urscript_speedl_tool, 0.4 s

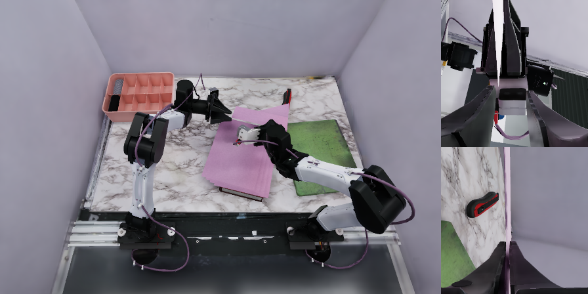R 194 760 541, -19 31 93, 8 -94 32, 3. L 39 742 563, 99 4 -10, 7 -94 34, 26. Camera 946, 1 87 49, 100 -1 0

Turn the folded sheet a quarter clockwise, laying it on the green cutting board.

speedl(in_tool([-0.096, -0.029, -0.027, 0.00, -0.71, 0.20]), a=5) # right
rq_move(255) # right
speedl(in_tool([0.004, -0.048, -0.048, 0.20, 0.09, 0.15]), a=5) # left
rq_move(208) # left
